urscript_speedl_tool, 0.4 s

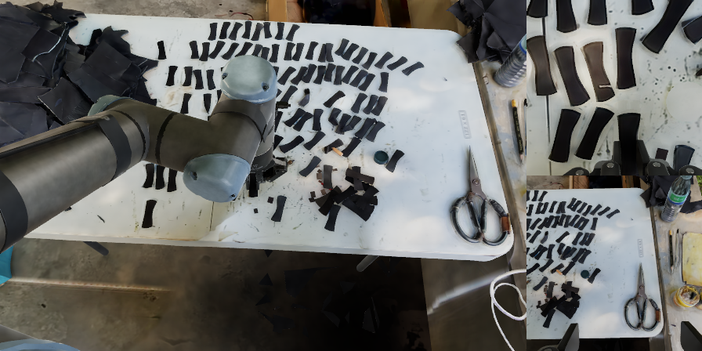R 373 340 210, 3 87 49, 100 0 -6, 88. L -20 716 329, 0 100 -4, 100 0 -3, 17. Camera 753, 0 90 44, 100 0 0

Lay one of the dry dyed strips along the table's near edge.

speedl(in_tool([0.000, 0.000, 0.000, 0.00, 0.00, 0.00]), a=5) # right
rq_move(0) # right
speedl(in_tool([0.006, -0.271, -0.006, 0.00, 0.00, 0.02]), a=5) # left
rq_move(255) # left
